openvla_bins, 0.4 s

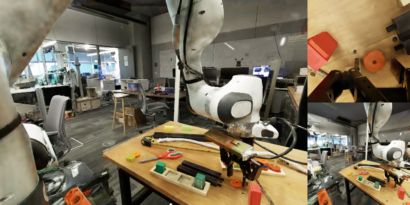R 282 258 515, 3 98 20, -41 -17 89, 48. Camera 395, -3 -98 -21

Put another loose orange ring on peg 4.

127 133 128 128 128 128 150
